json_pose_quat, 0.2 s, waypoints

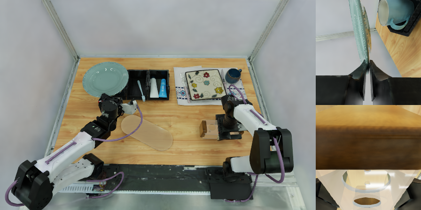R 202 -283 51, 0 -15 -99, -100 1 0, 75. L 305 266 209, 95 10 -30, -29 -6 -95, 7. Camera -172 10 947, 51 2 -86, 2 -100 -1
{"right": {"position": [0.202, -0.283, 0.051], "rotation": [0.055, 0.702, -0.708, 0.052], "gripper": 0.075}, "left": {"position": [0.305, 0.266, 0.209], "rotation": [0.436, -0.606, 0.531, -0.401], "gripper": 0.007}}

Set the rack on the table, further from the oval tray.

{"right": {"position": [0.198, -0.301, 0.039], "rotation": [0.055, 0.711, -0.699, 0.056], "gripper": 0.060}, "left": {"position": [0.295, 0.231, 0.203], "rotation": [0.405, -0.561, 0.585, -0.423], "gripper": 0.000}}
